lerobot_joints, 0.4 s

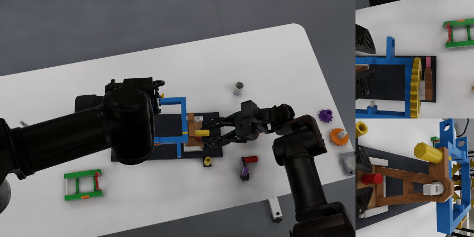R joints -28 -23 9 -52 5 -14 81, 490 -169 38, 12 86 -50, 99 -14 0, 25. L joints -104 13 -103 -92 -142 -67 58, 467 0 207, 0 -2 -100, 99 -14 0, 26. Camera 149 -28 1099, 36 -7 -93, -18 -98 0
{"right_j1.pos": -27.7, "right_j2.pos": -22.8, "right_j3.pos": 9.2, "right_j4.pos": -52.3, "right_j5.pos": 4.9, "right_j6.pos": -13.6, "right_j7.pos": 81.5, "right_grip.pos": 27, "left_j1.pos": -103.6, "left_j2.pos": 12.6, "left_j3.pos": -102.7, "left_j4.pos": -92.1, "left_j5.pos": -142.3, "left_j6.pos": -66.6, "left_j7.pos": 58.3, "left_grip.pos": 28}

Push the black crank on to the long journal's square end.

{"right_j1.pos": -26.8, "right_j2.pos": -25.2, "right_j3.pos": 7.6, "right_j4.pos": -54.2, "right_j5.pos": 3.2, "right_j6.pos": -12.7, "right_j7.pos": 83.9, "right_grip.pos": 27, "left_j1.pos": -103.6, "left_j2.pos": 12.6, "left_j3.pos": -102.7, "left_j4.pos": -92.1, "left_j5.pos": -142.3, "left_j6.pos": -66.6, "left_j7.pos": 58.3, "left_grip.pos": 29}
